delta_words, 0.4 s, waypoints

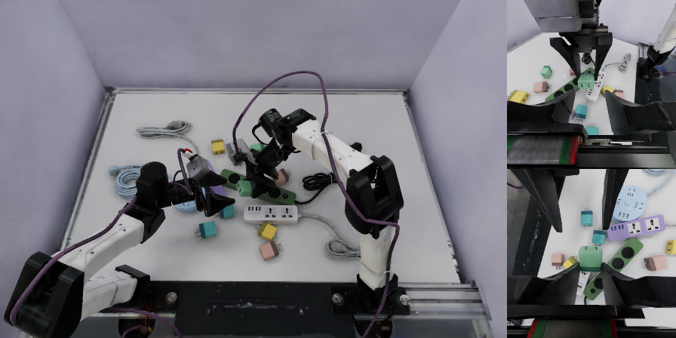R -11 802 433, -68 66 -33, -30 17 94, 41. L -75 764 405, 93 15 33, 35 -13 -93, 66. Camera 934, -1 85 52, 100 1 0

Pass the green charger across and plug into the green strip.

R left 4 up 12 near 13 ccw 2 tipleft 4 close 41 L right 1 up 2 tipaway 0 close 1
